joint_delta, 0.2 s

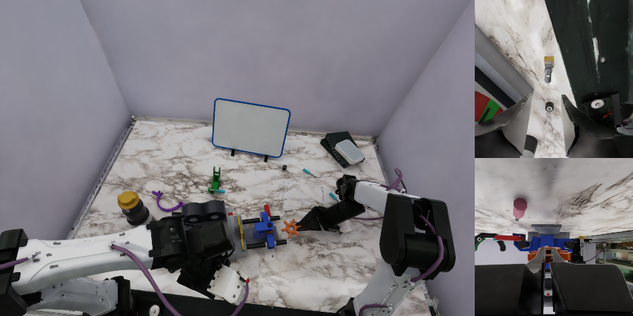R joints -3 108 62 -54 -34 68, 273 -196 52, -13 57 -81, -97 -26 -3, 7. L joints -68 72 55 -57 14 40, 76 88 118, -11 -33 -94, -94 33 0, 37. Camera -77 5 810, 63 4 -78, 9 -100 3

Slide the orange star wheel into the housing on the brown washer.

R518500508488462529493 L500500500500500500499
